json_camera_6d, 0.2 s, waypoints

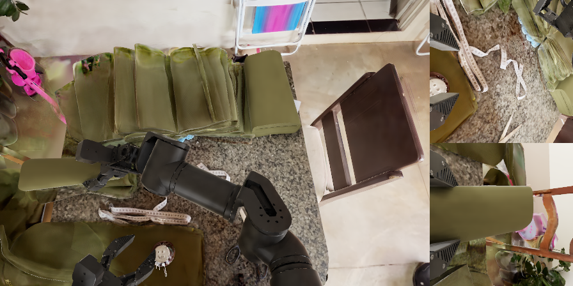R -386 84 797, -78 24 57, -1 -93 37, 73. L -191 273 683, 36 -26 89, 85 49 -20, 64. Camera 868, 0 -37 -93
{"right": {"position": [-0.386, 0.084, 0.797], "rotation": [-0.620, -0.285, -0.731, -0.009, -0.929, 0.370], "gripper": 0.073}, "left": {"position": [-0.191, 0.273, 0.683], "rotation": [0.386, -0.830, -0.403, 0.848, 0.491, -0.201], "gripper": 0.064}}

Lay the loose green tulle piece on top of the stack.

{"right": {"position": [-0.386, 0.084, 0.797], "rotation": [-0.618, -0.287, -0.732, -0.009, -0.929, 0.371], "gripper": 0.073}, "left": {"position": [-0.191, 0.273, 0.683], "rotation": [0.385, -0.830, -0.404, 0.848, 0.490, -0.200], "gripper": 0.064}}
